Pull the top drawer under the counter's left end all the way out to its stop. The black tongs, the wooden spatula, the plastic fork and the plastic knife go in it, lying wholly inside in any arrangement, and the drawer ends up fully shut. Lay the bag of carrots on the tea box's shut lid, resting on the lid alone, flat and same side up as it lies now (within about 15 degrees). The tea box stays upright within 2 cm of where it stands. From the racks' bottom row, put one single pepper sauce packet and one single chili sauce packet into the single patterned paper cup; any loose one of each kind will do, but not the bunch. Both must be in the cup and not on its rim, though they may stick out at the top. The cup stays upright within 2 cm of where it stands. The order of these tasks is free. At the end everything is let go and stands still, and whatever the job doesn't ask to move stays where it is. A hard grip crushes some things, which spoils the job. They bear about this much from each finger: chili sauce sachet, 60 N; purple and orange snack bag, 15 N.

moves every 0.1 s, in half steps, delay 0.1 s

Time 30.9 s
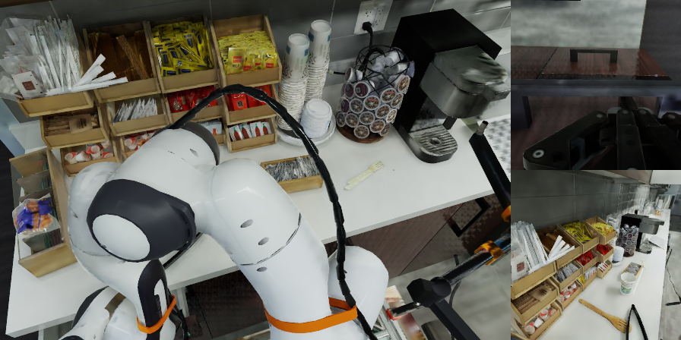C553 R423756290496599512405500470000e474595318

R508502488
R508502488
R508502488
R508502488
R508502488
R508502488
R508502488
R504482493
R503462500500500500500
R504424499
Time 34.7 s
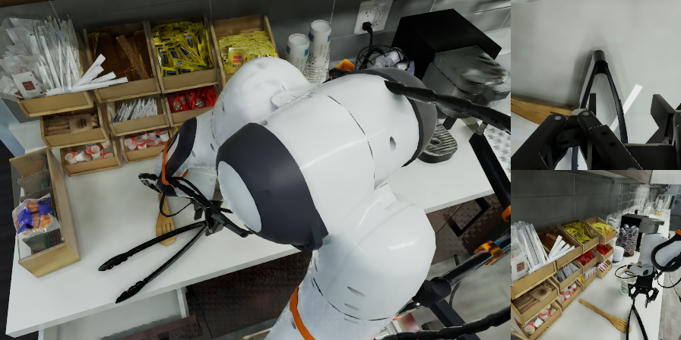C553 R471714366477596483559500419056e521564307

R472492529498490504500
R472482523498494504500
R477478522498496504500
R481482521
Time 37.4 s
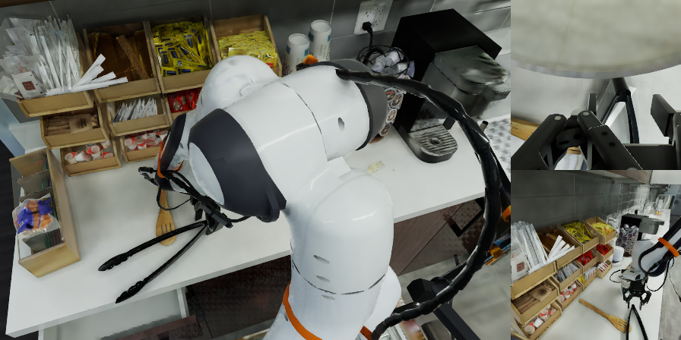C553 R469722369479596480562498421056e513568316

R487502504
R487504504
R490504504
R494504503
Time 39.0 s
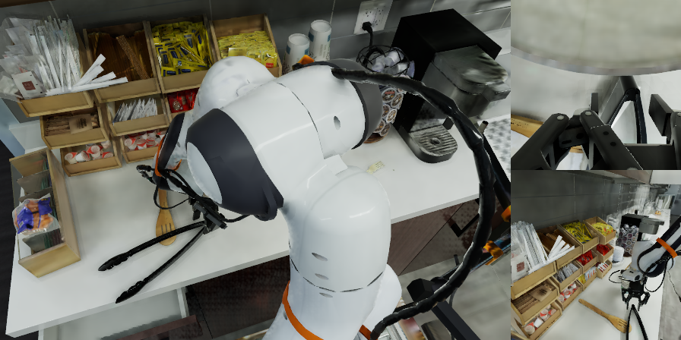C553 R467722370476595482561500421048e513569317

R501498499500500500460
R501498499500500500468
R501498499500500500476
R501498499500500500477
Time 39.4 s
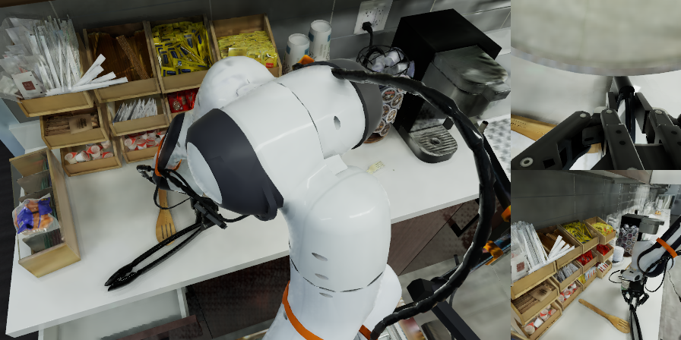C553 R467722370476595482561500421023e513569317

R501498499500500500477
R501498499500500500477
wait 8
R501472499
R501446499
R494420479500502500490
R486404456499508499490
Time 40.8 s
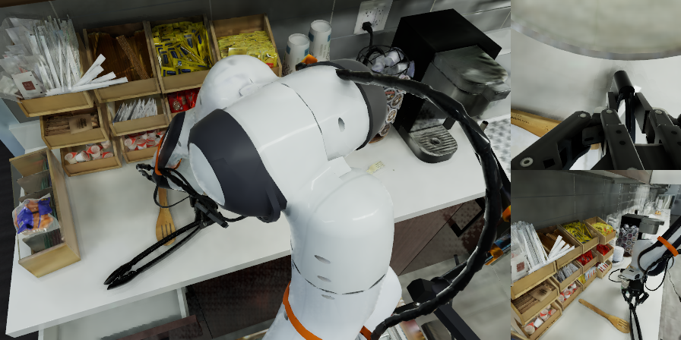C553 R467720371476595482561501421023e514568315

R468404410500516494490
R452412370502520493490
R441432342505522490490
R439450335507524490490
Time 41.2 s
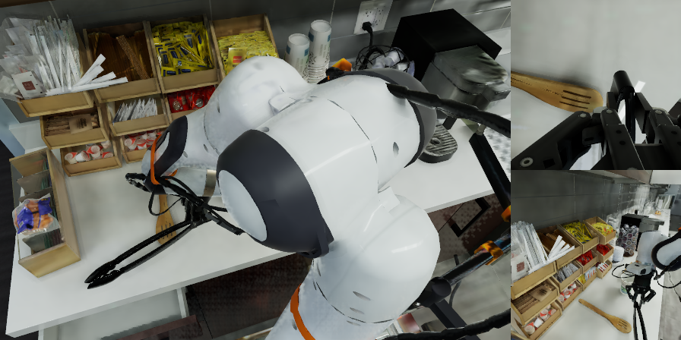C553 R461707361476596484556500417023e522563303

R447470347512524489490
R454484360513524488490
R457492368513524488490
R455496375513522488490
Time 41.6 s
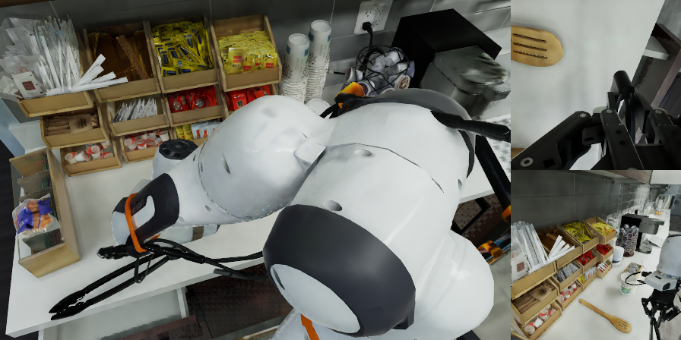C553 R452703338480597489547500412023e529560290

R456504385518522484490
R456512394522520480490
R465520421525516477490
R472526444526512475490
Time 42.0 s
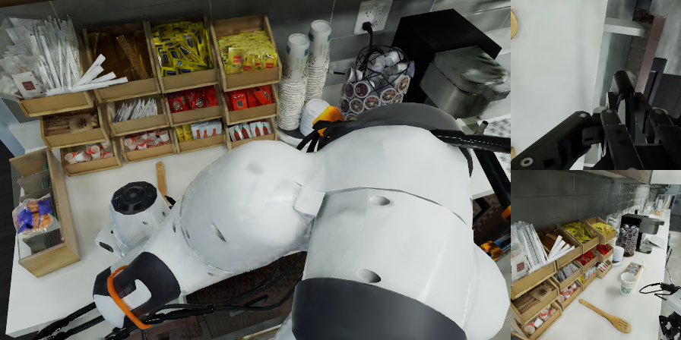C553 R446703322488599497540502408023e529560283

R480520475518510484490
R481514491509508492490
R479508498500506497490
R479504501
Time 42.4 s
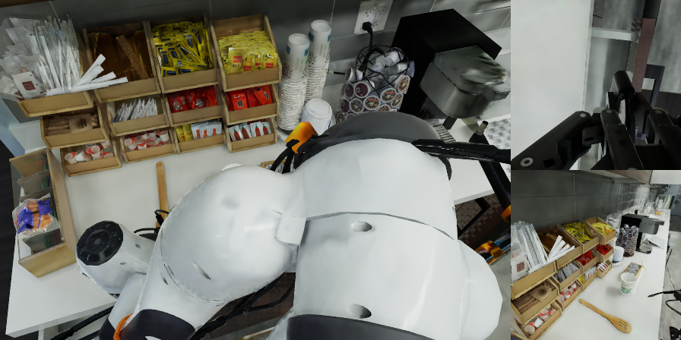C553 R446706315497600509537510408023e526561280

R477502496
R478502494
R480502494
R487502495
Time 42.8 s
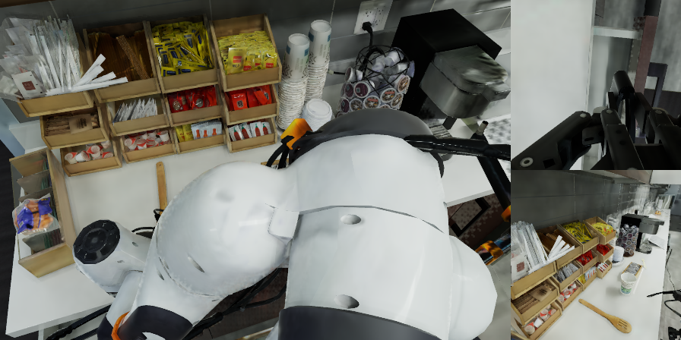C553 R444706316497600509536510407023e525561281

R496502498
hold
hold
hold
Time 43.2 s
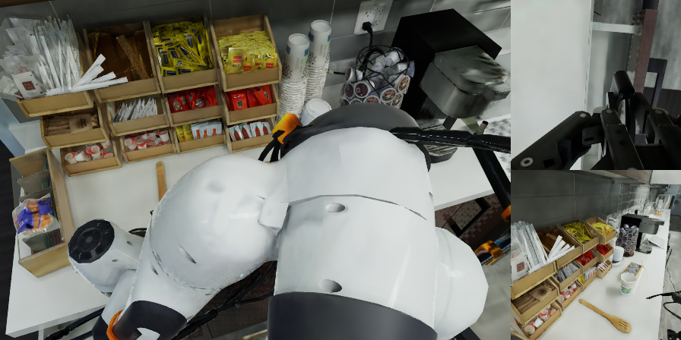C553 R442707315498600508535508407023e523561283

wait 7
R501522504509500495490
R500548506516500491490
R499580496517506489490
R491604481513510493490
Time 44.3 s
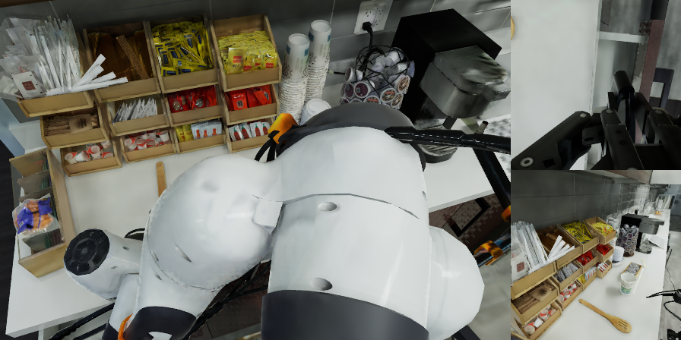C553 R444709317502599517537515408023e521562285

R481608471504516499490
R474606467500518503490e398550652
R473596468497522503490
R477586472496524501490
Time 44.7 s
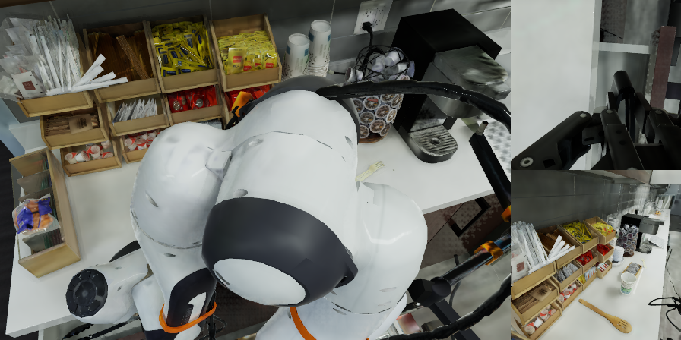C553 R445720317505596526532524408023e511565299

R478578474499528501490
R480572475500530503490
R482566478501536507490
R485562481503540509490
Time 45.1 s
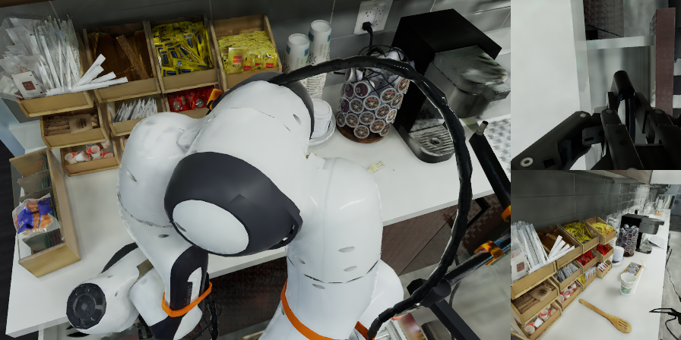C553 R443728316506596527521526406023e503570310

R488556484501544510490
R491550484501546510490
R492546486501548510490
R493542487501548510490
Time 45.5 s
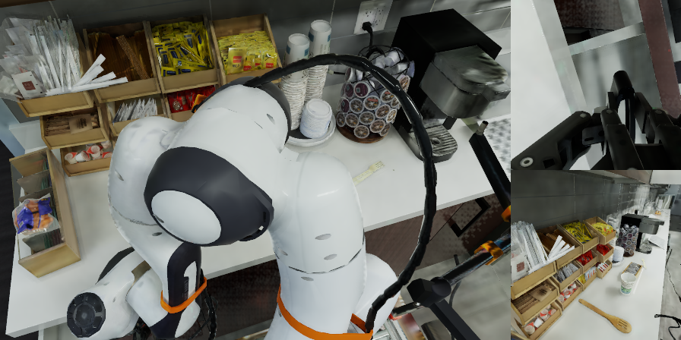C553 R442734316507596529499529404023e497574314

R495540486500548508490
R498538486500548508490
R498538486498548507490
R498536489497548508490
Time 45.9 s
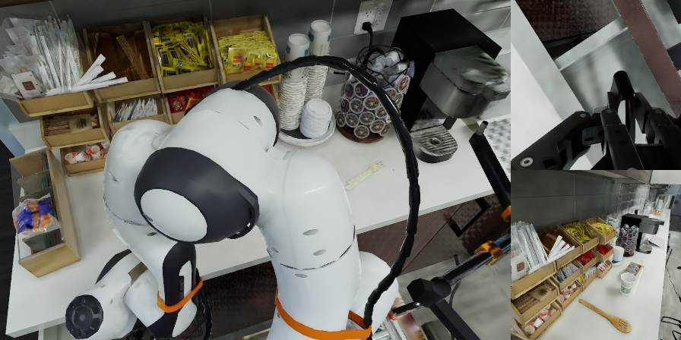C553 R441738316508595529471530409023e494577316

R499536490495548510490
R499534490497548511490
R499534487495548513490
R496536484494546517490
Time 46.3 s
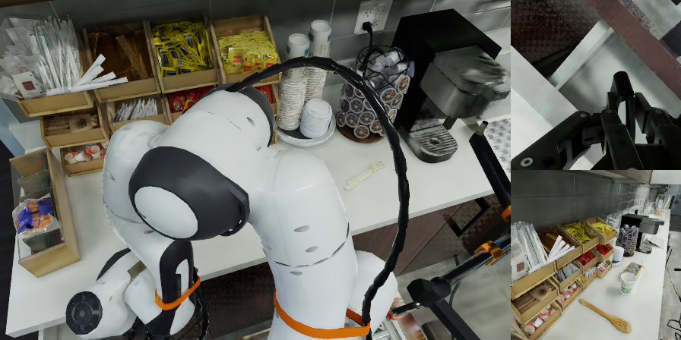C553 R441740318510596527448529420023e492579317

R495538483492544518490
R496540484491544519490
R496544484492544521490
R496546484491544522490
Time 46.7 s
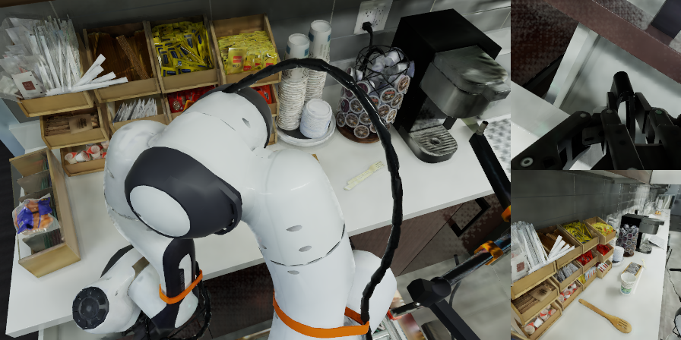C553 R440743319507596526428523434023e490581318

R498550483494542522490
R498552483494542522490
R498556483495542524490
R498560483495542524490
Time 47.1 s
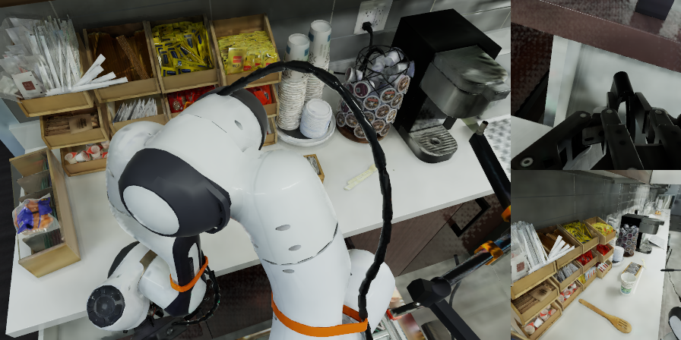C553 R439746321501597526415514449023e488583320

R499558482495538521490
R501558480495534518490
R504548477494522511490
R506538478496514504490
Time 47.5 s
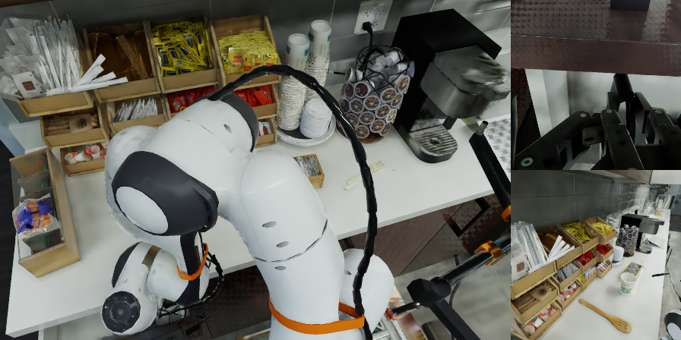C553 R437751322492596528405501469023e485587322

R509528478494506500521
R511524479494502497521
R512520478494500497521
R514522476494500497513
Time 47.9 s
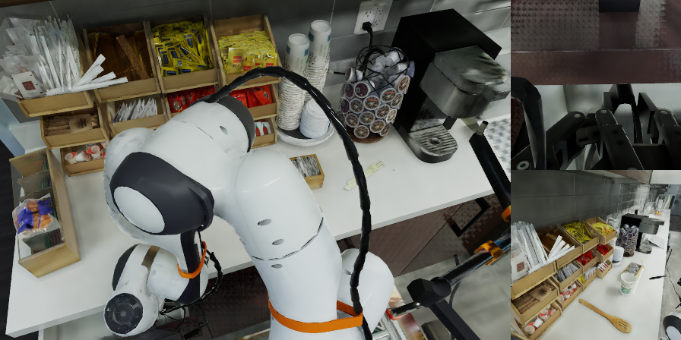C553 R437753322491595529404499473035e484589323

R513520479494500497500
R511516482
R505510490
R499502496
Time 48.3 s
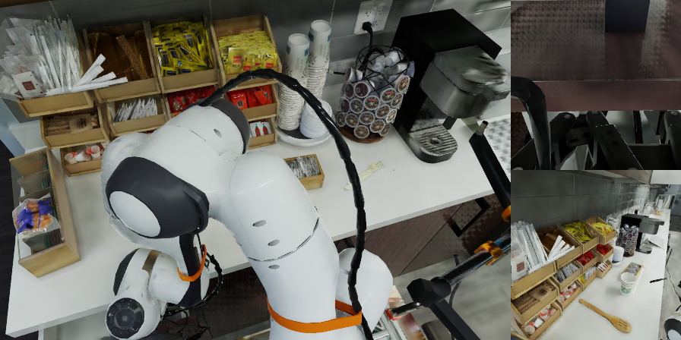C553 R438755320493596527404500473044e482590323

hold
R499496501
hold
hold
